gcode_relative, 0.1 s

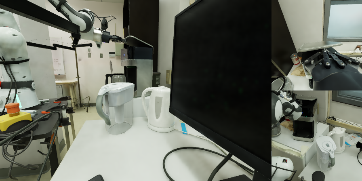R 611 69 402, 97 -18 -16, -18 -98 -1, 0. Camera 364 -817 221, 34 92 -19, 94 -34 0

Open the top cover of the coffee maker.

G91 G1 X16.1 Y1.6 Z13.0 A0.2 B1.1 C0.1 S0.0
